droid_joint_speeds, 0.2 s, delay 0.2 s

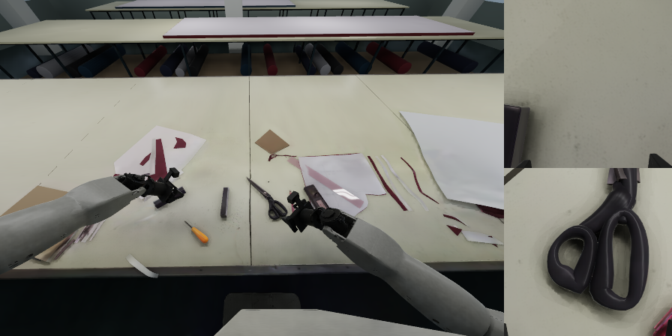R joints -2 -46 37 121 -39 -50 -3, 439 -98 116, 47 45 -76, 70 -72 0, 75. L joints 49 76 -80 -94 56 27 24, 546 411 108, 35 -37 -86, -69 -73 3, 55. Torso joints -147. Base. Head 0 51. Camera 158 60 772, 63 0 -78, 0 -100 0

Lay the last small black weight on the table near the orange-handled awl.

[0.00, 0.00, 0.00, 0.00, 0.00, 0.00, 0.00, 0.17, 0.10, -0.05, -0.07, 0.49, -0.40, -0.37, 0.52, 0.37, 0.000, 0.000, 0.000, 0.00, 0.00, 0.00]
